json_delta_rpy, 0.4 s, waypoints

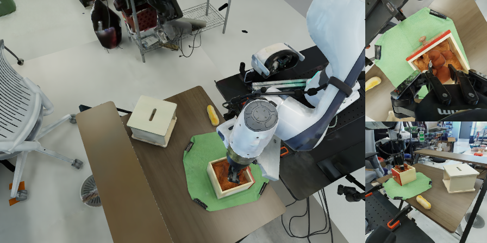R 515 148 101, -2 2 -100, 61 79 0, 42. Camera 762 309 842, -19 -47 -86, -92 39 0

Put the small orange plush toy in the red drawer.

{"arm": {"position": {"x": 6.9, "y": 1.1, "z": -8.0}, "rotation": {"roll": -0.8, "pitch": -0.7, "yaw": -0.9}, "grip": 0.03}}
